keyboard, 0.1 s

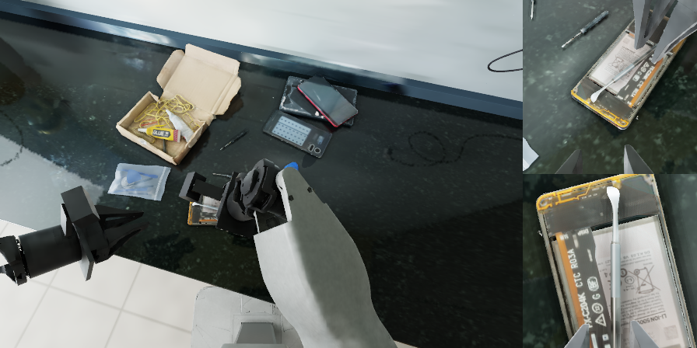R -68 492 117, -41 91 8, 24 2 97, 21. L -208 415 82, 65 61 44, 57 -1 -82, 22. Camera 524, 0 93 38, 100 0 0

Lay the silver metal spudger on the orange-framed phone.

R> d6 r13 w1 z2
